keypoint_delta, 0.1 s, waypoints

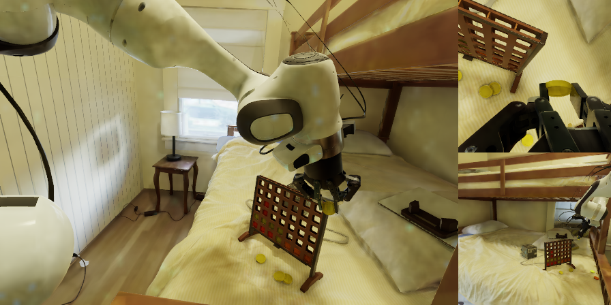R 249 263 460, 38 89 24, 84 -23 -50, 30. Camera 641, 2 30 95, 100 -5 0

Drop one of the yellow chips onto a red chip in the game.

R496495531538473520484492543
